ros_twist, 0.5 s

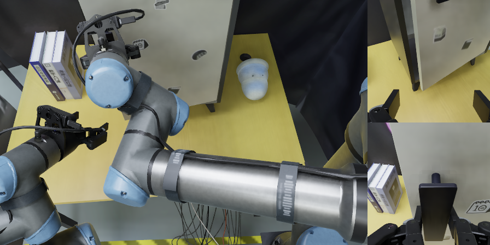R 495 112 535, 80 16 -58, 20 -98 0, 33. L 372 186 401, 74 -36 -57, -44 -90 0, 88. Camera -33 -44 1088, 48 -2 -87, -6 -100 -1

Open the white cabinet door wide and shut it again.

right_twist: {linear: {x: 0.054, y: 0.014, z: 0.000}, angular: {x: 0.00, y: -0.01, z: -0.18}}
right_gripper: {position: 0.000}
left_twist: {linear: {x: 0.000, y: 0.000, z: 0.000}, angular: {x: 0.00, y: 0.00, z: 0.00}}
left_gripper: {position: 0.088}
